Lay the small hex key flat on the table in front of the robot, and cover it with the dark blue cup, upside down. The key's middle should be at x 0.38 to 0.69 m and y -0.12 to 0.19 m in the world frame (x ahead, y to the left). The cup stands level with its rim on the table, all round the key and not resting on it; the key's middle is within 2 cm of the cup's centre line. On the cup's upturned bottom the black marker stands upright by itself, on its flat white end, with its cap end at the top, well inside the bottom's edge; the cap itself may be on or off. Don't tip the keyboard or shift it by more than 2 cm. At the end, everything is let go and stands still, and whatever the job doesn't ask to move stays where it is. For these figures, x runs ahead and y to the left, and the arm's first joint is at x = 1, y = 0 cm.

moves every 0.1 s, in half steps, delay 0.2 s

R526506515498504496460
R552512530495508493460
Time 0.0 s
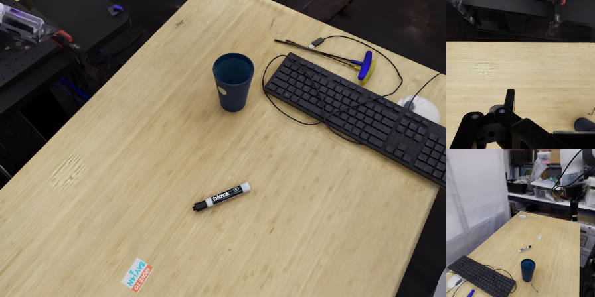C563 R439588351477596518555497583087e356481396

R570518541493512491460
R581528550493514489460
R586536553493514489473
R585542551493516489483
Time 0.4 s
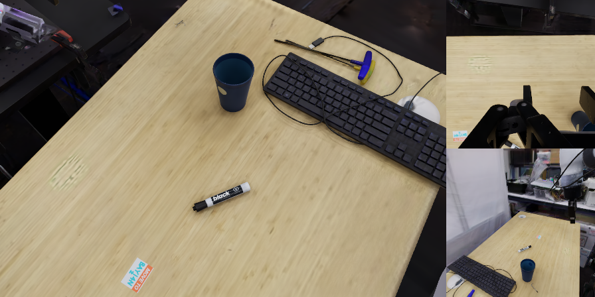C563 R445589354480597516557498582050e358481396

R563532538495512491500
R561536536497514490500
R563538538495514491500
R572546543494516489500
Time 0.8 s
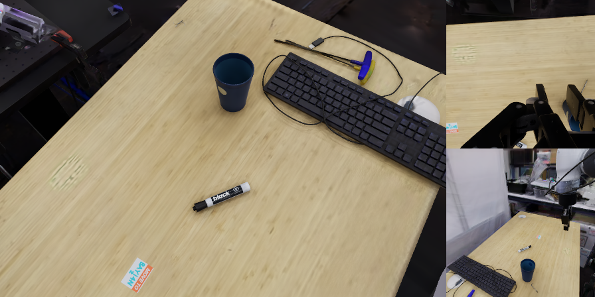C563 R456594360486598512561499579028e362482395

R557536537495512491500
R557542537495512491500
R559546535495514491500
R565554538493516489500
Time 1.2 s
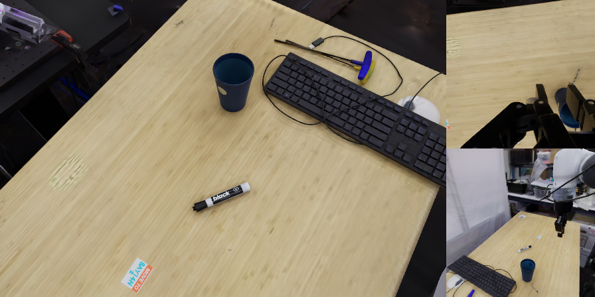C563 R464600365491599510565499576028e367482393

R550544530493512493500
R550550528491512493500
R554554525489512493500
R562562528487514492500
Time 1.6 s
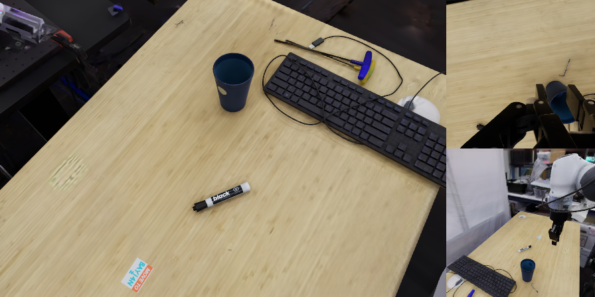C563 R472607370496600508570497571028e373483391

R549548524491510493500
R550556526491510493500
R551560522491512493500
R559568523489514491500
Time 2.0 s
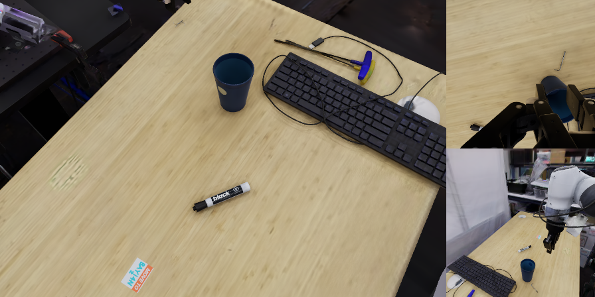C563 R479616374499600503574498568028e380485388

R549552520493510493500
R551560522493510493500
R551564518491512493500
R555574517489514491500
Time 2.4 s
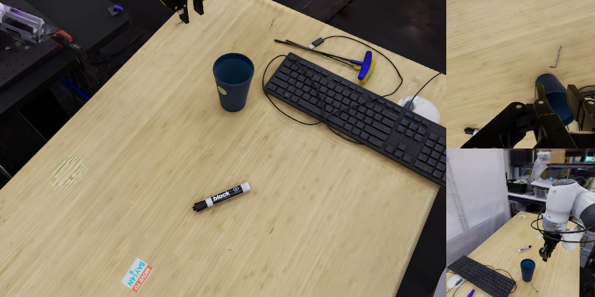C563 R484625377502600499577499564028e387488385

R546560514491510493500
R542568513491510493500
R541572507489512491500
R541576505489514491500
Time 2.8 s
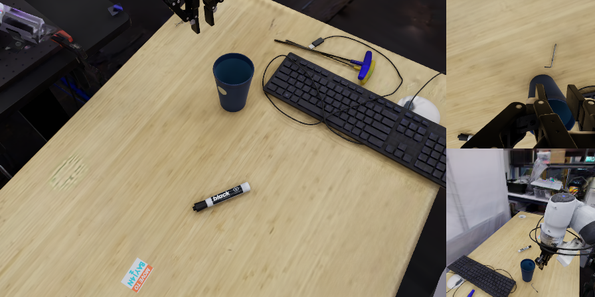C563 R488635380505600494580500560028e396492383

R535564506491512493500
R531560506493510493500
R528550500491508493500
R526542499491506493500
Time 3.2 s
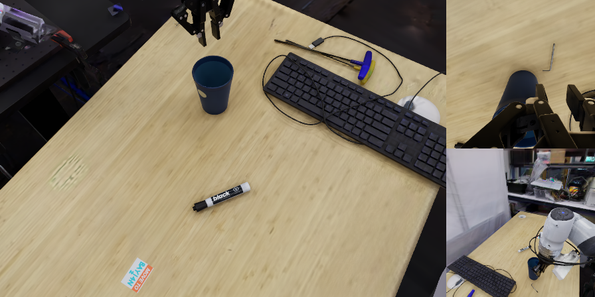C563 R491646381507599489583500555028e404498383

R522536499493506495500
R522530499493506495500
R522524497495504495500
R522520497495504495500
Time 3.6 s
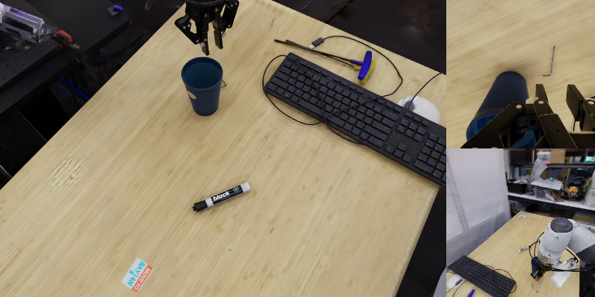C563 R492652382508599486585501553028e409502385

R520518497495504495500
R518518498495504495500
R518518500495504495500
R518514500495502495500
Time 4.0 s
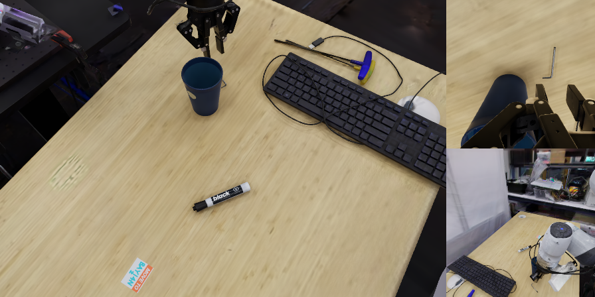C563 R492656381508598484586501551028e412504386

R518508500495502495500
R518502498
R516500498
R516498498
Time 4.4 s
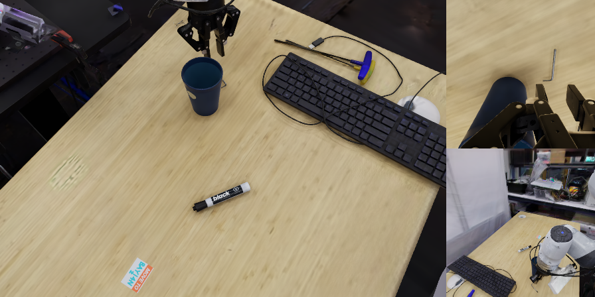C563 R493658382509598483586501550028e414505387

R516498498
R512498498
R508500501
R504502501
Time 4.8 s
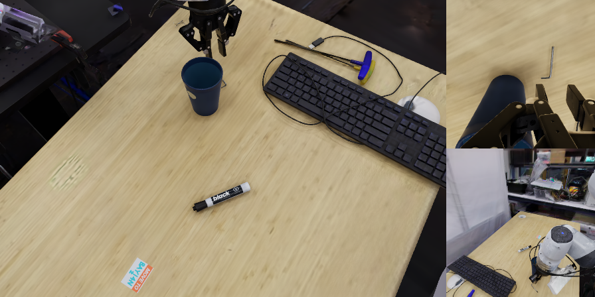C563 R494658381510598482587500550028e414506387

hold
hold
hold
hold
